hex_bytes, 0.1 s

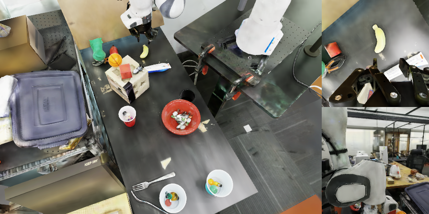R -83 800 788, -3 99 16, 97 6 -23, 49. Camera 945, 0 89 46, 100 0 0

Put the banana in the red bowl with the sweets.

8337F285C7EA8167CC72F
